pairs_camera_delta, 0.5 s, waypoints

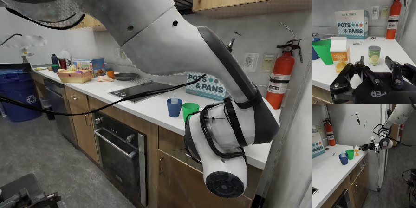R 278 85 595, 43 -22 88, 90 16 -40, 64. Camera 537, 0 -93 -37

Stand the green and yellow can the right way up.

position x=+22 y=-1 z=+34 rotation rx=+0.1 ry=+0.7 rz=+0.3 grip=-1
